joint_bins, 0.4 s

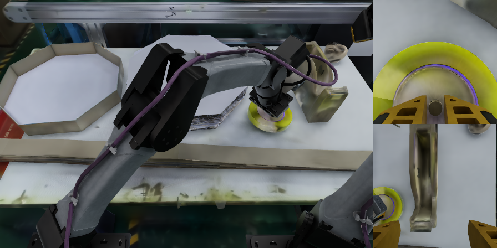R joints -30 107 116 -75 -15 -29, 390 -402 251, 46 3 -89, 5 -100 -1, 59. L joints -52 142 122 -41 1 0, 367 -238 39, 29 -38 -88, -78 -62 1, 11. Camera -81 0 551, 61 1 -80, 1 -100 0

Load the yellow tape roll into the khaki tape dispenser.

128 128 128 128 128 128 158 129 122 126 126 133 126 0
